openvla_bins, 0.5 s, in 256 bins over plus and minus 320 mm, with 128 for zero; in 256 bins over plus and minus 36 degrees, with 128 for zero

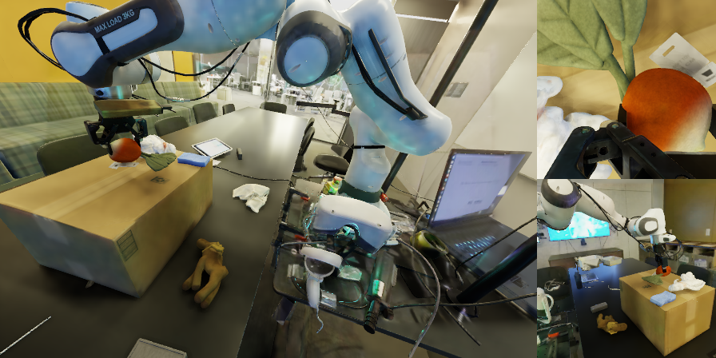R -465 -94 558, -25 79 56, -55 36 -75, 70. Camera 625, 15 -84 -52

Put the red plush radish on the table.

128 128 128 128 128 128 92
